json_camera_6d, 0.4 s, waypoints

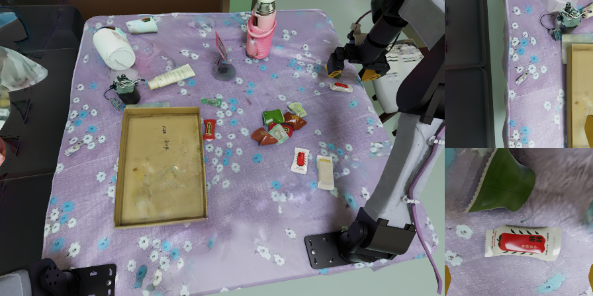R 382 -220 678, -4 38 92, 100 9 1, 92. L -377 -89 285, -10 -8 99, 99 -7 9, 93. Camera 559, 5 -42 -90
{"right": {"position": [0.382, -0.220, 0.678], "rotation": [0.078, -0.921, 0.381, 0.996, 0.088, 0.008], "gripper": 0.092}, "left": {"position": [-0.377, -0.089, 0.285], "rotation": [-0.067, -0.994, -0.085, 0.993, -0.075, 0.090], "gripper": 0.093}}

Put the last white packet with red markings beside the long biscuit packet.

{"right": {"position": [0.381, -0.195, 0.723], "rotation": [0.106, -0.891, 0.441, 0.993, 0.120, 0.003], "gripper": 0.093}, "left": {"position": [-0.376, -0.089, 0.284], "rotation": [-0.067, -0.994, -0.085, 0.993, -0.075, 0.090], "gripper": 0.093}}
